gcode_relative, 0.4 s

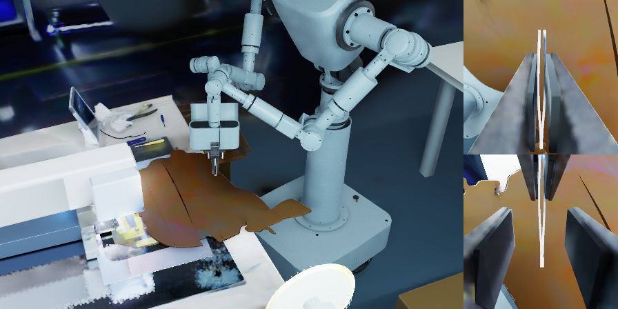R 556 21 215, 31 44 -85, 82 -58 0, 36. L 586 61 197, 0 1 -100, 81 -58 0, 5. Base. Head -15 53. Camera 1475 1311 1367, -49 -64 -59, -79 61 0

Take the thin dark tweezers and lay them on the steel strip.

T1 G91 G1 X1.2 Y-1.4 Z0.2 A-0.2 B-0.3 C-0.1 S28.6
T2 G91 G1 X-3.7 Y-1.3 Z17.3 A-0.1 B0.0 C0.2 S0.0
